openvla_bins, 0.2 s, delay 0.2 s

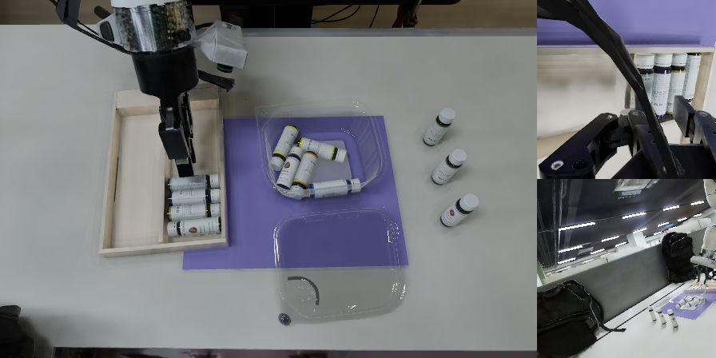R -119 -24 562, 7 83 56, 10 55 -83, 28. Camera 553, -1 -44 -90

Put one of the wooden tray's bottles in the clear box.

128 128 128 128 128 128 90
